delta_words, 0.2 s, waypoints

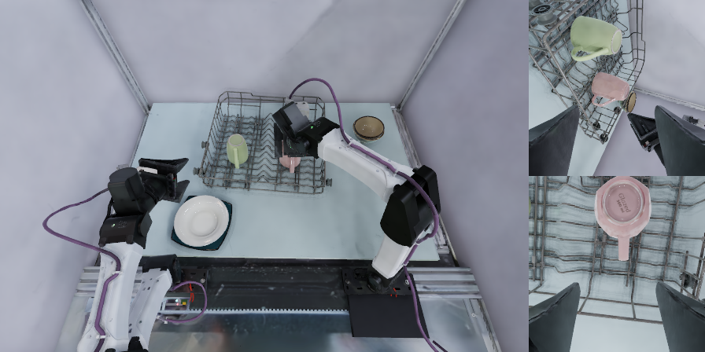R 76 669 489, -3 76 65, 100 1 3, 70. L -247 621 384, 14 44 89, 15 -90 42, 69. Camera 855, -2 86 51, 100 2 0

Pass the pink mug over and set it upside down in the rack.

R right 9 up 25 near 24 tipnear 2 cw 1 tipright 1 open 1 L open 1
